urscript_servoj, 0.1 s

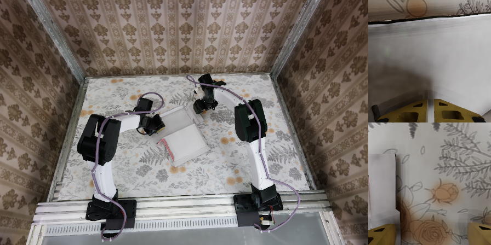R joints 20 136 110 -47 -2 -6, 493 -118 21, 26 13 -96, 44 -90 0, 55. L joints -20 113 64 -14 21 -49, 386 105 14, 27 -47 -84, 34 -77 54, 0. Camera -146 25 935, 52 -3 -86, -5 -100 1
servoj([0.3541, 2.3761, 1.9160, -0.8122, -0.0317, -0.1072]) # right
rq_move(104) # right
servoj([-0.3406, 1.9695, 1.1122, -0.2488, 0.3600, -0.8603]) # left
rq_move(255) # left

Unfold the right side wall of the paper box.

servoj([0.3665, 2.3869, 1.8803, -0.7637, -0.0234, -0.0895]) # right
rq_move(102) # right
servoj([-0.3388, 1.9970, 1.0851, -0.2774, 0.3362, -0.8477]) # left
